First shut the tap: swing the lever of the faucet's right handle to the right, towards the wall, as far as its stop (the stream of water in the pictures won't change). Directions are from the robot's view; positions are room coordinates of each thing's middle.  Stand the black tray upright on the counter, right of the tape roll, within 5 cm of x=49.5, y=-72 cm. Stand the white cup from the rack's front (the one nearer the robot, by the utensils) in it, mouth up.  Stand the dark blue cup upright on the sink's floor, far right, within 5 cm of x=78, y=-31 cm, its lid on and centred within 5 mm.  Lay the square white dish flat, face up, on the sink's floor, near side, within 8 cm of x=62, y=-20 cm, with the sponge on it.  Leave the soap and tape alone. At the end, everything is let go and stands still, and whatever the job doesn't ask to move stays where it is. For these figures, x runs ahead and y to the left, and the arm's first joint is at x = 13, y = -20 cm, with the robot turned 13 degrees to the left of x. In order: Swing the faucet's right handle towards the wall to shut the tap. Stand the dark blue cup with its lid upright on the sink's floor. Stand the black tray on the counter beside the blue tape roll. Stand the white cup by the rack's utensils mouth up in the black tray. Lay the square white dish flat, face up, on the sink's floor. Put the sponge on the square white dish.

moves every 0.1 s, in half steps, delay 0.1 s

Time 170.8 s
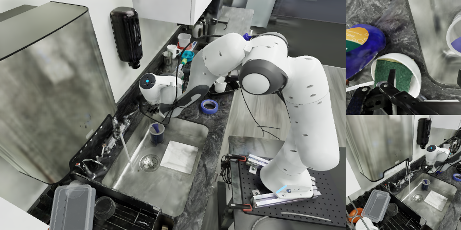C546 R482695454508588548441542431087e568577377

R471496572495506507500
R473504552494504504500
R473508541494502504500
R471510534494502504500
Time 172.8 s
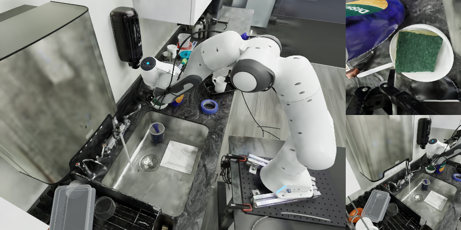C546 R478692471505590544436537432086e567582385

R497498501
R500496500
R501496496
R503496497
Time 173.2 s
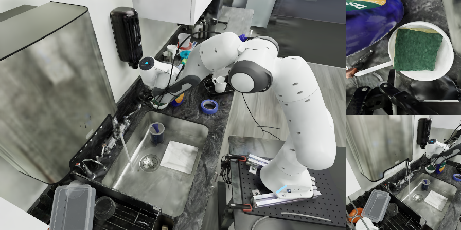C546 R477692472505590544436537432086e566583386

R503498497
R503498497
R503498497
R503498497
R503498497
R503498497
R503498497
R503498497
R503498497
R503498497
R503498497
R503498497
R509512514
R511524532
R514544545500502500500
R512556552
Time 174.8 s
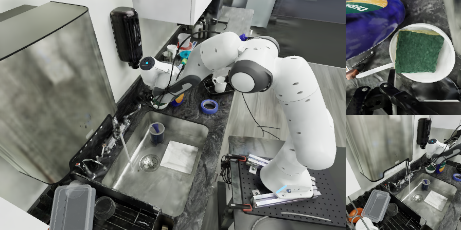C546 R479693473506590544436537433086e566584386

R503564551
R492554542
R486548535
R481540531
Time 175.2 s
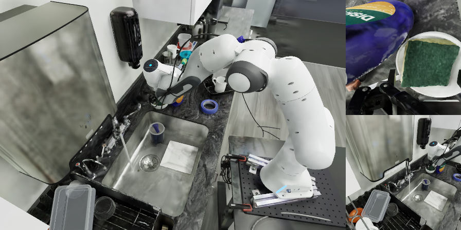C546 R483700477507590543436537433086e565586389

R480536529
R480534529
R480530529
R481530527
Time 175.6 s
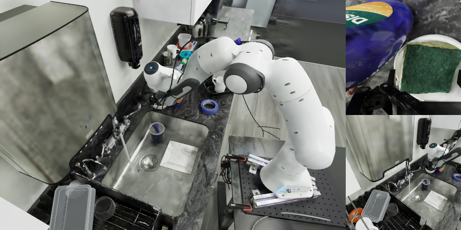C546 R483703478507590543436537433086e564588390

R481530525
R481532525
R480530522
R480524522
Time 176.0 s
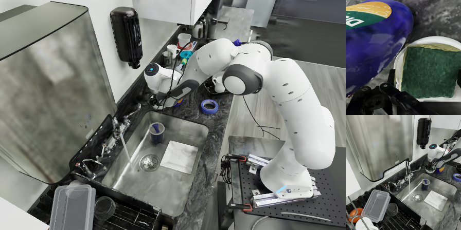C546 R483706478507590543436537433086e564590390

R480520522
R478516522
R479514520
R479514520502500505460
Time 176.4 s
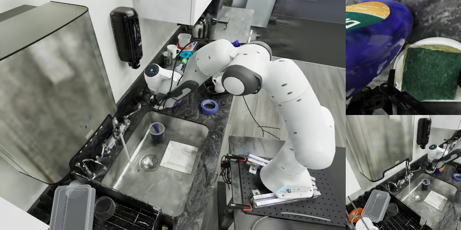C546 R483706479507590543436537433086e563591391

R484514519503500503460
R490510515501500503460
R494506510502500501460
R500504504500502500460
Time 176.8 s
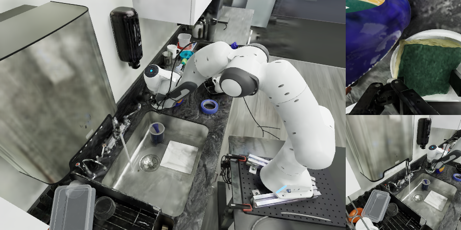C546 R480707481505590544435536433062e562593391

R504508500499502497460
R505506498498502499460
R506506496499500497460
R506506496
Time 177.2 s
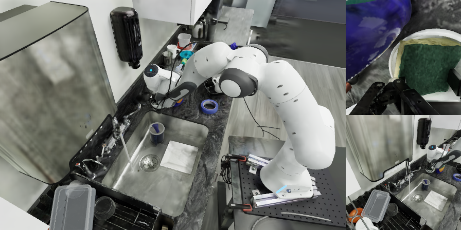C546 R480707481505590544435536433062e562593392

R506506496
R506506496
R506506496
R506506496
R506506496
R508504497
R508504497
R506504496
R506504496
R506504496
R506504496
R504484495
R500464494
R496424488
R494384483
R493356465
R493340443496498499490
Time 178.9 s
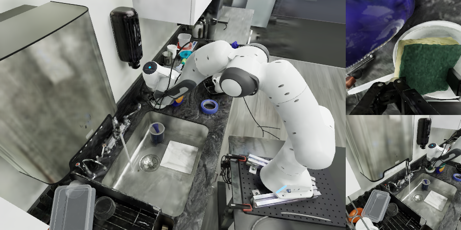C546 R478699482505589545435537434061e563590390

R496368414491494501490
R499404394487490501490
R507438384483488500490
R525468379481486499490
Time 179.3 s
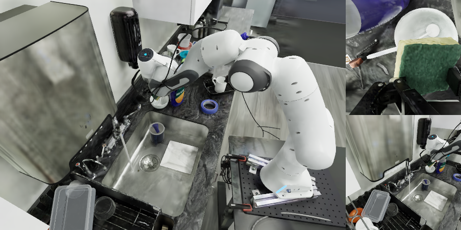C546 R474684473502591542436533431060e567582386

R538482377480484501490
R547490377480482503490
R544486401483484504490
R552490407484484507490
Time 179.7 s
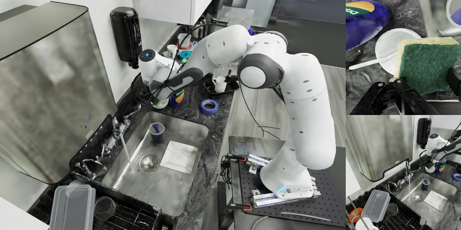C546 R476685459499594533440526424060e571576383

R561494408483484506490
R570502401482482508490
R561496417484486507490
R566498416486484507490
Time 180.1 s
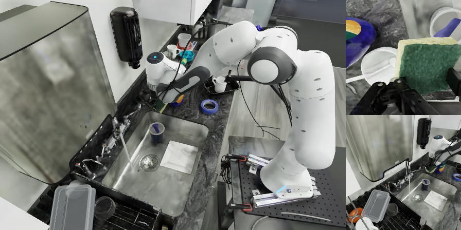C546 R481689449495597525445518419060e576571381

R569500413484484507490
R576506408484482509490
R565500423486486507490
R569502424486486507490
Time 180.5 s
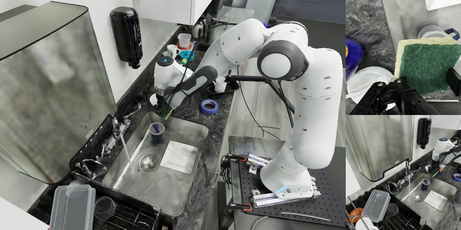C546 R488693440491598517449510415060e581568380

R572504421486484507490
R577510415486482509490
R567504430489484506490
R568506428489484506490
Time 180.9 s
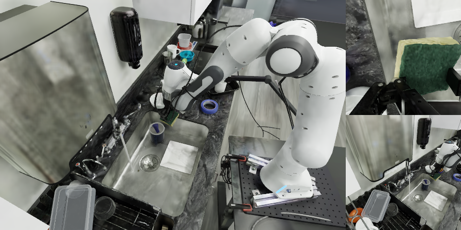C546 R496698432488599508454501411060e586565380

R568510428488484508490
R572516421486482509490
R565510435491484507490
R564516437489484506490
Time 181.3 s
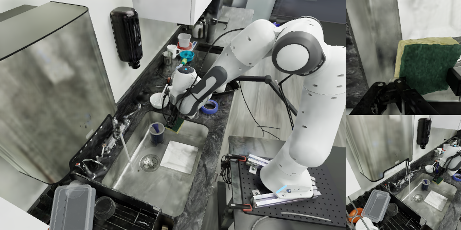C546 R503704423484599499460492409060e588563380

R561520434489482506490
R563528428486480507490
R553520444491484505490
R545532447490482504490
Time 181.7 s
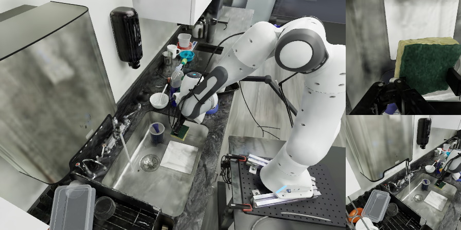C546 R509709415482598489466484407060e590563382

R534546447490480504490
R527562442485478505490
R520552454490482504490
R506560464490482504490
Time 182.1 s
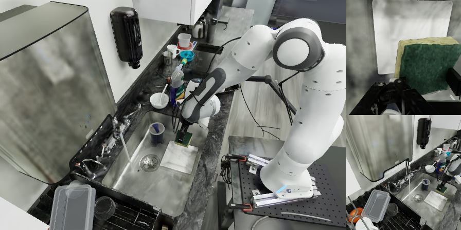C546 R513718408481596481474476406060e589566386

R492566471490482503490
R479576472490482504490
R478560480492486503490
R474566485494486504490
